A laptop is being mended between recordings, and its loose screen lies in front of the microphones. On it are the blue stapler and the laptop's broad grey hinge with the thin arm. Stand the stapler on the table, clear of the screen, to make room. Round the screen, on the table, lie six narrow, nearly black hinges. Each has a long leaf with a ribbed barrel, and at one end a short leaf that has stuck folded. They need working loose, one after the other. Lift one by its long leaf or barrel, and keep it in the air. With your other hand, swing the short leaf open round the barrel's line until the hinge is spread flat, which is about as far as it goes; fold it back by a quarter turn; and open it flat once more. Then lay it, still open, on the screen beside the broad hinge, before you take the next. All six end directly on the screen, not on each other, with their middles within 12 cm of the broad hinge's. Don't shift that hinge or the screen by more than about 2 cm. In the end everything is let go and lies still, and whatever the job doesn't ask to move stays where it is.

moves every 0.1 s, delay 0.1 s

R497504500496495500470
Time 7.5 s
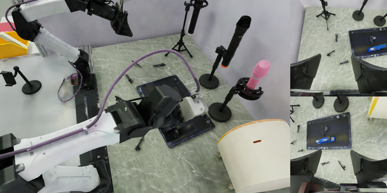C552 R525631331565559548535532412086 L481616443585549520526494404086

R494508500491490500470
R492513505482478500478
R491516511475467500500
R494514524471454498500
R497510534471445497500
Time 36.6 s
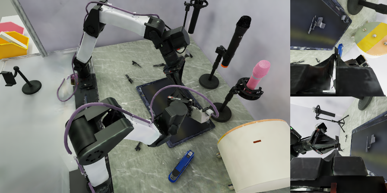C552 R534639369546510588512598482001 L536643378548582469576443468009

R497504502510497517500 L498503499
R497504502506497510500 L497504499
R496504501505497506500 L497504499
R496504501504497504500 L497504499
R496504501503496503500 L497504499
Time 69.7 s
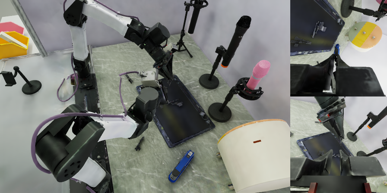C552 R517645373533518593589462476022 L529643387566567465562426474009

R448592477446478518500 L490527512532526497492
R434573473445469518522 L490532513539536496492
R424560465445464519522 L491538513544543497492
R423544458449463518516 L490544513546549499492
R424530454454463518500 L488545515547552500492
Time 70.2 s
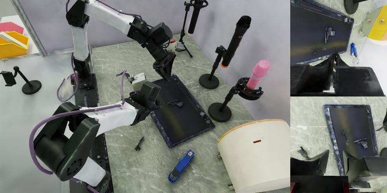C552 R500665368502566575594473522044 L527648390560574469541438433009

R439520464466469514500 L487542514545556501492
R454514477476475510500 L486539514544558501492
R469519483483485508500 L488535516542561502492
R479524487487491507500 L488533518540562503492
R486523487490496506500 L492530517537562504492
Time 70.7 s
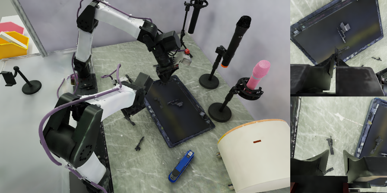C552 R482670361474585546581494558044 L525658395544587476478485404009

R489521487491498506500 L494528515535562504492
R490517487492499506500 L500525509529555503492
R490515488493500506500 L505524504524547502492
R491513489493500506500 L508526500516533501492
R491512490493500505500 L509530499511522501492
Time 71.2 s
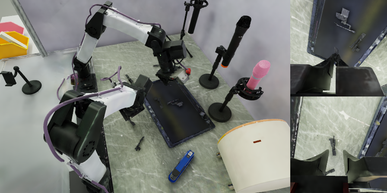C552 R481673360472586543580496560044 L528664397533593482427513433009

R492511491494501505500 L502535500507513503492
R492511491494501505500 L498539500505508504492
R492510491494501505500 L493537500504505505492
R494507493495501504500 L488537501503504507492
R495504495497501503500 L489532501503503507492
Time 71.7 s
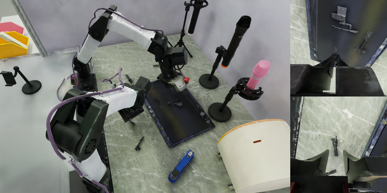C552 R480675358469587540580501560044 L529671398531594483421515440009

R497501498 L490526500503502506492
L492522500502502505492
L492521500502502505492
L491521500502502505492
L491520500502502505492
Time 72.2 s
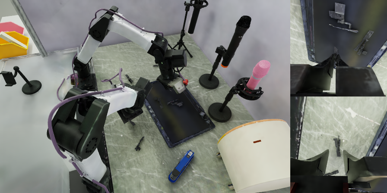C552 R479676357468587538580503560044 L528672398530594483421515441009

L492519499502501505514
L494514497502501504513
L499506496501501502532
L502499496500500500522
L503496498500500499515
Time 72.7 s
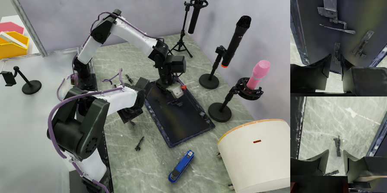C552 R479676357468587538580503559044 L526679397525596485419512443040

L504494499
L504494499
L504493499
L504494499
L504494499
L504493499
L504494499
L503495499
L501497499
hold
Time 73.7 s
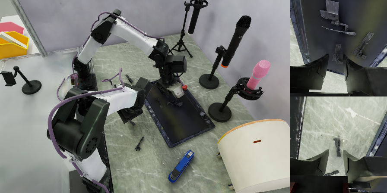C552 R479676357468587538580503559044 L527677397527595484419513443041

hold
hold
L498501501
hold
hold
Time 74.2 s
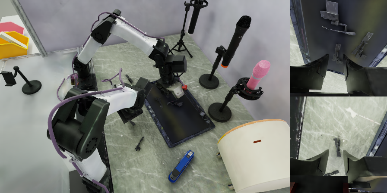C552 R479676357468587538580503559044 L527677397526595484419513443041

hold
R502500503501499498492 L495500502501500503500
R504501505502499498492 L491499503501500504500
R504506507502499497494 L489491503501500505500
R505511508501499497500 L490484503502500506500
R503517505499499498500 L495471502501500503500
R501521501497499499500 L500462501
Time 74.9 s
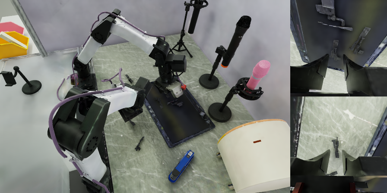C552 R479677359469586540580501560037 L525674397522596486419510443041

R501518499497499499500 L501465500499500499500
R502513499 L502466500499500498500
R502510499 L501477500
R503510499 L501481500499499498500
R502511497 L500487500
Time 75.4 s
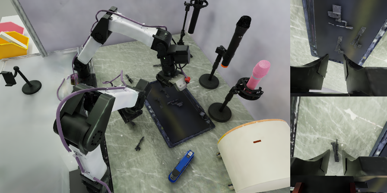C552 R479681359468587538580503560037 L527663397524596485419512443041

R502511496 L499492501
R501509496 L499493501
R502508497 L499492500
R501508496 L500492500
R501508496 L500492500
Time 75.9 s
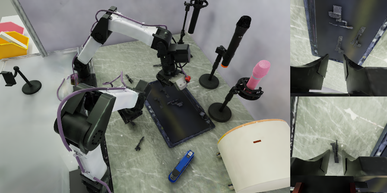C552 R479682360468586539580503561037 L527663397524596485419512443041

R501508495497500498500 L500493500
R501508495497500499500 L500492500
R501507495497500499482 L500493500
R501507495497500499482 L500493500
R500507494497500499486 L500493501
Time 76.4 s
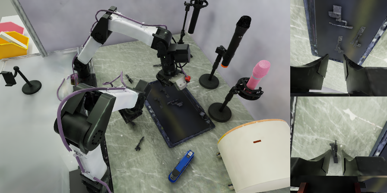C552 R479682360469586540580501561026 L527663397524596485419512443041

R498507492496500500500 L500495501
R498507492496500501500
R498507492496500501500 L500502501
R498507492496500501500 L500504501
R497507492496500501482 L500504501
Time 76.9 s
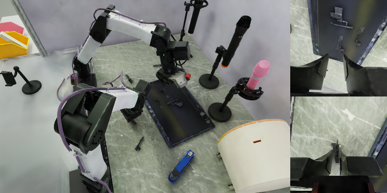C552 R480682361470586540580500561019 L527660397526595485419513442041

R498507492496500501482 L500504500
R497507491496500501485 L499504500
R497507491496500501485 L500504500
R497507491496500501485 L500504500
R497507491496500501490 L500504501
R497506491496500501490 L500503500
R497507491496500501490 L499504500
R497507491495500501490 L499503500
R497506491496500501490 L500503500
R497507491496500501490 L500503501
R497507491496500501490 L499503500
R497507491496500501490 L499503500
R497507491496500501490 L499503500
R497507491496500501490 L500503500
R497507491496500501490 L500503500
R497507491496500501490 L500502500
R497506491496500501490 L500502500
R497506491496500501490 L500502500
R497507491496500501490 L500502500
R497507491496500501490 L500502500
R497507491496500501490 L500502500
R493504483492500503490 L500502500
R489502474488500505490 L500502500
R489486476488500505490 L500502499500501500500
R490471477488500505490 L499501498499502500500
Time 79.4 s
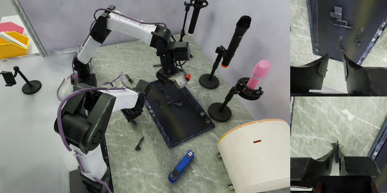C552 R479682360469587539579501561016 L527661397526595485419513442041

R496454496497503504490 L493498492494508502480
R506438524511506500490 L488494486488513503480
R516431553527514500490 L473479480476523504486
R518431567536521504490 L459463478467531504500
R518429571543526512490 L445435483457533497500
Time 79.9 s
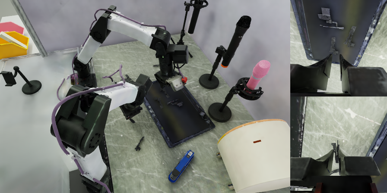C552 R479673360468587538582506556016 L522664393516595473413501451022

R519424574548529518490 L438409486449533490500
R519419560549527522490 L435400487447528482500
R518412550549523523490 L436403485447524477500
R515415535543517519490 L443428485457518479500
R512420524538511515490 L452449485466513482500
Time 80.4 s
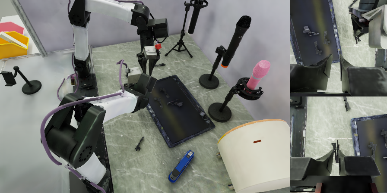C552 R483660377475555580597510524016 L497639394509564424402492481022

R509433515529506509490 L468469485477509486500
R508445509523503505490 L478481486484506491500
R507453508518501501490 L489485488489505493500
R506458506515500498490 L494486490492504494500
R506460506514500497490 L496484492493503494500
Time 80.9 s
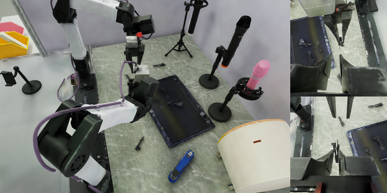C552 R484653379476540588597518518016 L488637392509552415401495487022

R506460506513500496490 L496484493494503494500
R506461506513500495490 L495483494494503495500
R506462506512499495490 L495483494494503495500
R506466506511499495490 L495483494494503495500
R505475505508499497490 L495484495495502495500
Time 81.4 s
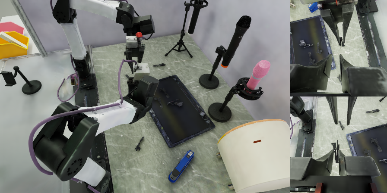C552 R485647380477534591597515519016 L488635391509550414401497488022

R504486505505500498490 L496489496496502497500
R503492504 L498496498
R502495503
R502497502 L501504500
L501504500
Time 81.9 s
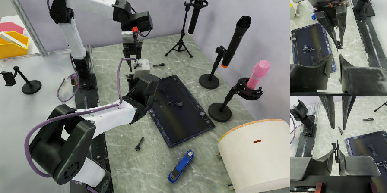C552 R485643381477530593597513520016 L487632390509546412401500490022

L501504500
R500503499 L501504501
R500503499 L501504501
R500503499 L501504501
R500503499 L500502500
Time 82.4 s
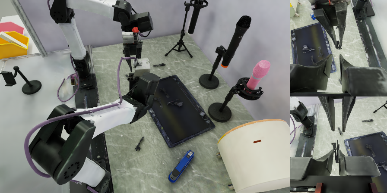C552 R486643381477529593597513520016 L487632390509546412401499490022

R500503499
R500503499
R500503499
R500503499 L505501500501498499500
R500503499 L509501499501497498500
R500503499 L509506494501497499500
R500503499 L506511490501497500500
R500503499 L501515488501498501500
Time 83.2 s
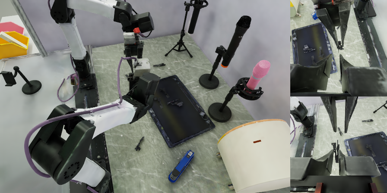C552 R486643381477529593597513520016 L488633389510546412401500489022

R500503499 L498514489502499502500
R499503499 L500508493
R499503499 L501502496
R499502499 L502501498
R499502499
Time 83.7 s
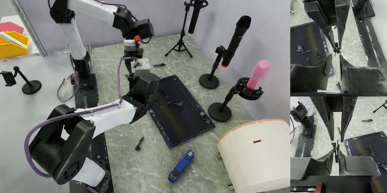C552 R486643381477530593597513520016 L487638386508546412401495489022

R499502499 L502498500
L502498500
L501498500
L501498500
L500497500
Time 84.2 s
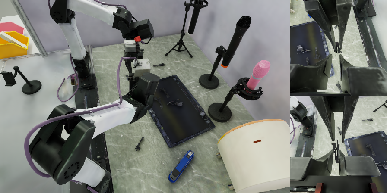C552 R486643381477530593597513520016 L487639385508547412401496488022

L500497500
L500498500
hold
hold
hold
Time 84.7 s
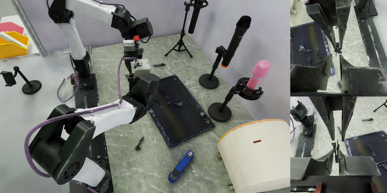C552 R486643381477530593597513520016 L487638385510547412401498487022

hold
L500500499499501501500
L499500498498502501500
L500501499498502501500
L500502499498502501500
L500502499498502501478
L500502499498502501478
L500502499498502502487
L500502499498502501500
hold
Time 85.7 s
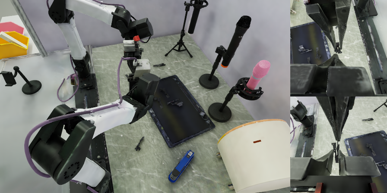C552 R486643381477530593597513520016 L487638385509547412401498488001

hold
R501497502
R501497502 L501499499499500501500
R501496502 L504497499499495506500
R501496502 L506496499498490510500
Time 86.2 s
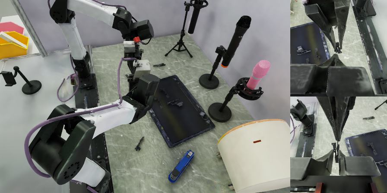C552 R485644380477531592597514519016 L487639385508546412401497490001

R501496502 L509496500497479522500
R501496502 L510496501497470531500
R501496502 L509498501496461540500
R500496502 L506499502496455546500
R501496502 L504501503497451550500
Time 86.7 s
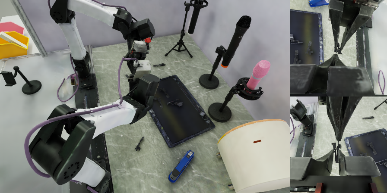C552 R486644380477531592597515519016 L488639385516548414416461462001

R501496502 L502502505497449552500
R502497502 L501503506498447553500
R502497502 L499504506498447554500
R503497502 L498505506498448553500
R503498502 L497505506498449552500
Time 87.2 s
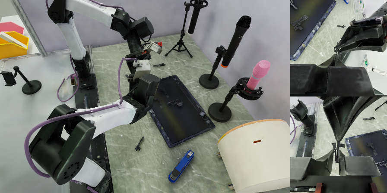C552 R485644380476531592597515520016 L489640386527559424474428436001

R503498502 L498504504499457544500
R503498502 L498502503500464536500
R503498502 L499500502501475525500
R502498502 L501499501502483516500
R502499501 L500500500502490510500
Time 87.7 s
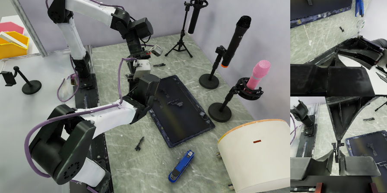C552 R485643380476530592597514521016 L489640387529569434533428439001

L500500500502493506499
L501500499502498501499
L502499498502501497499
L503498497503511486499
L504496496503520475499
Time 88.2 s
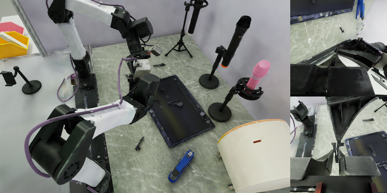C552 R486643381476529593597513521016 L489640387529570435538429440001

L503495495504531462499
L502495494504539454499
L498496494504544448499
L495496494504547446499
R498500500 L492497494504548444499
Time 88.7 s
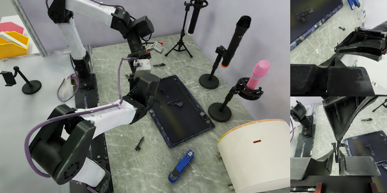C552 R486643381478530593597513519016 L490639387530561426484427434001

R498499500 L490498495504549444499
R498499500 L489499496504546447499
R498499500 L488500497504543450499
L491501498503534461499
L493501499503527470499
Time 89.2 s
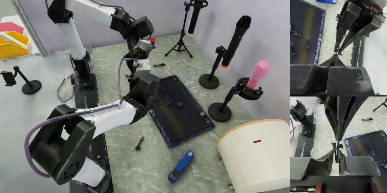C552 R486644381478530593597513519016 L489638385520548414417462459001

L496501500502517481500
L498501500502510489500
L499501500501505495500
hold
L501500501501496504500
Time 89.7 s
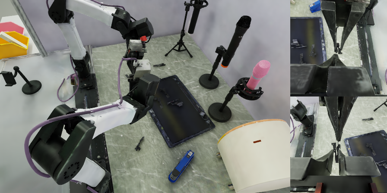C552 R486644380477530593597513520016 L488638385513545412405482476001

L503500501500491509500
L505500501499481521500
L506501502499471531500
L505502503498462541500
L502505503497456548500
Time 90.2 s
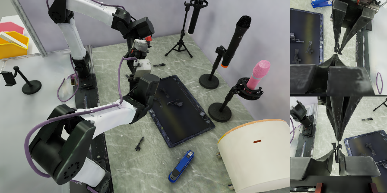C552 R486643381478530593597513519016 L489638385519548414417461460001

L500506504497452552500
L498507504497449554500
L496507505498448556500
L494508505498448556500
L493507504498452552500
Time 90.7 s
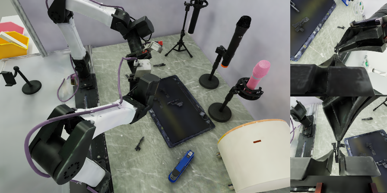C552 R486643381478531593597514519016 L490639386529558424474428436001

L493505503499455548500
L495503502500465537500
L497501501501474528500
R502500501 L498501501502483517500
R502500501 L499500500502489511500
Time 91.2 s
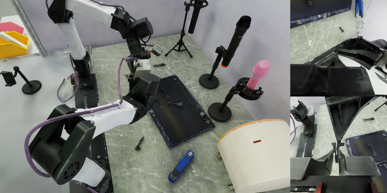C552 R486643381476530592597514520016 L489640387529569434536428441001

L499501499502493506499
L499501499502495504499
L499501499502497503499
L499501499503497503499
L499501499503497502499
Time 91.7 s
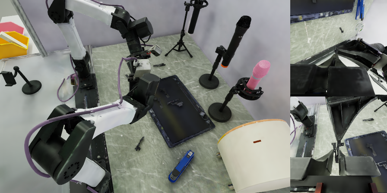C552 R486643381476530593597514520016 L489640387529570435541430442001

L499501499502498502500
hold
hold
hold
hold
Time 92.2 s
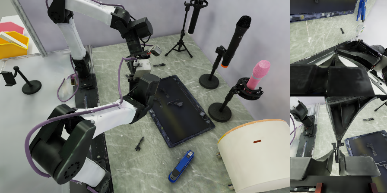C552 R486643381476530592597514520016 L489640387529572437544432442001

hold
L496500500500501501522
L492501500500502502522
L486496505500503504518
R495504497498498502490 L486490513500504503500
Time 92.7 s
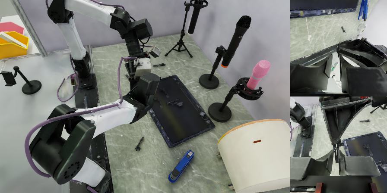C552 R488642382480529594598510518016 L487641386526573437546434441021

R494507495497498503490 L491482524502505496500
R495507495496498503490 L496476530503507489500
R500512494494500502490 L502485537508516476500
R504517493491502501490 L505493537512525466500
R521526492486506498490 L502511540518537460500
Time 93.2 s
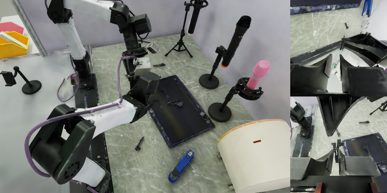C552 R488642382480529593598509519016 L483638392523576439540435435022

R537534492482510495490 L501525544523545456500
R560541489477514493490 L499536550526550456522
R574546485473517491490 L498543554529553456522
R581548477470516491490 L501541555529556456516
R581549470469515491490 L504539555529557456500
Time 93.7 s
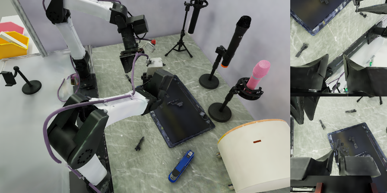C552 R511650382499548587600499502016 L479650406522580445470451418043

R577551460467513492490 L509535552527556457500
R572552452466511493490 L512533550526555459500
R567548452468509495490 L515532543522545465500
R563543453472508496490 L516531536518535470500
R551539462479506498490 L511531527512523479500
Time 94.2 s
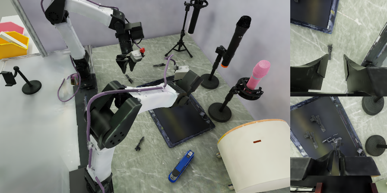C552 R541662373519570569598484489016 L477662418520585451421485441043

R539536471486505499490 L506531520507514486500
R518538479490503502490 L504524515504508491500
R504539486493501503490 L502520513503504494500
R495537489494500505490 L505513511502503495500
R491535489495500505490 L505510511502502495500
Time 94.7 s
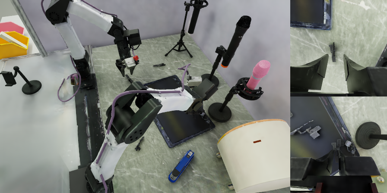C552 R555672365525577558597478487016 L476672421520586453412495454043

R488532488495501506490 L506507511502501496500
R487529488495501507490 L506506511502501496500
R489523489496501506490 L505506511502500496500
R490520490497501505490 L505505511501500496500
R490519490497501505490 L504505509501500497500
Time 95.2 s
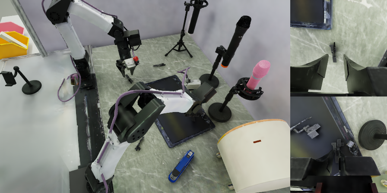C552 R555676365525579557597479487016 L476673422521586453411496454043

R489519490497501506490 L503503505
R489518489496500506514 L502501502
R490515488497500505510
R493511488497500504526
R495506489498501503516
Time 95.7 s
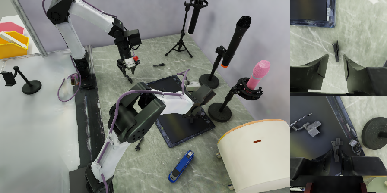C552 R554679363523580556597480487028 L477674424523586454411499455043

R495504492498501503513
R491505493498500505500
R490506493498500505500
R490506493498500505500
R490506493498500505500
R490506493498500505500
R490506493498500505500
R491506493497500504500
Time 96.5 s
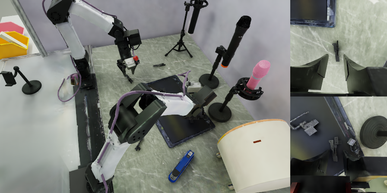C552 R555679363524579557597480487041 L477674424523586454411499455043

R491505494497500504500
R491505494497500504500
R492505495497500503500
R493505495498500503500
R495504497
